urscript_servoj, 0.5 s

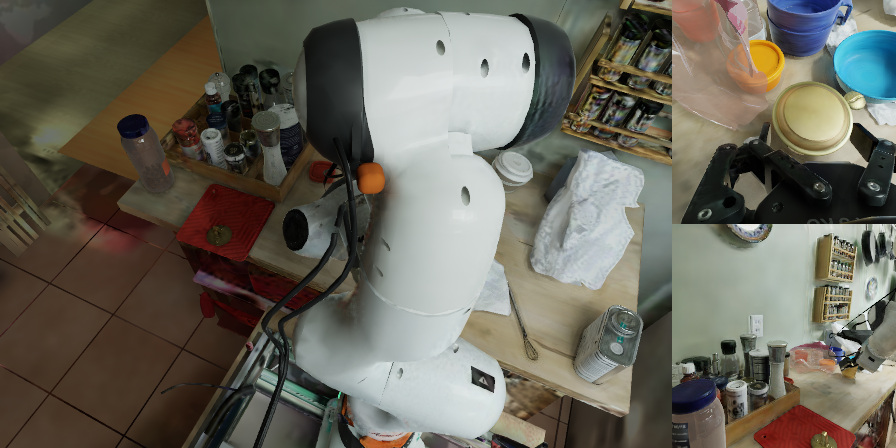R joints 3 7 27 -162 -105 135 -17, 363 91 37, 59 -39 -70, -55 -83 0, 87. Camera -193 -16 878, 53 25 -81, 43 -90 0
servoj([0.0602, 0.1150, 0.4782, -2.8243, -1.8244, 2.3598, -0.3029])
rq_move(1)

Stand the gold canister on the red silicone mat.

servoj([0.0539, 0.1634, 0.4700, -2.7955, -1.8356, 2.3473, -0.2923])
rq_move(2)
